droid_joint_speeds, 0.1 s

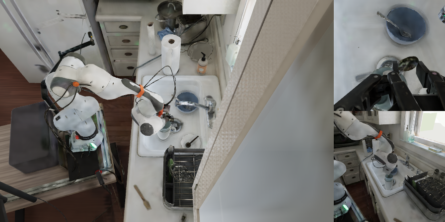R joints -68 -5 45 -144 69 130 43, 498 -75 96, 46 54 -71, 84 -51 16, 28. Camera 282 -795 1399, 15 49 -86, 96 -29 0

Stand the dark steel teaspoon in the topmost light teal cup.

[0.03, 0.34, -0.01, -0.05, 0.12, 0.28, -0.29, 1.00]
